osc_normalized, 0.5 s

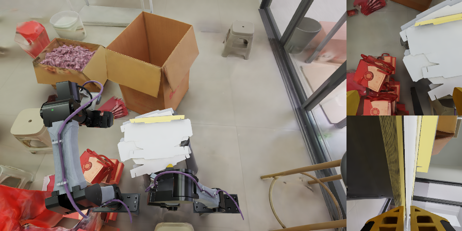R 172 -15 499, 99 0 -14, 14 7 99, 2. L 269 274 808, 45 -3 -89, -7 -100 0, 92. Camera -113 -43 1435, 54 1 -84, 1 -100 -1

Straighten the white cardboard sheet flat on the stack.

[-0.002, 0.000, -0.001, 0.000, 0.000, 0.000, 1.00, 0.000, 0.000, 0.000, 0.000, 0.000, 0.000, -1.00]
